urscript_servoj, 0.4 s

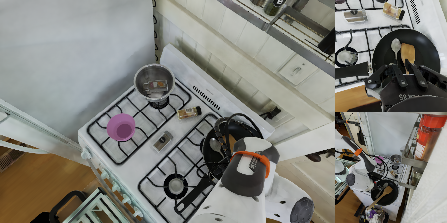R joints -6 7 -7 -138 51 143 47, 518 -43 105, 24 42 -87, 96 -24 15, 29. Camera 258 48 879, 28 25 -93, 70 -72 1
servoj([-0.1030, 0.1212, -0.1173, -2.4113, 0.8834, 2.4910, 0.8197])
rq_move(171)

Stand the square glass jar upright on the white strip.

servoj([0.0037, 0.0762, -0.0520, -2.4344, 0.7115, 2.5953, 0.9624])
rq_move(173)
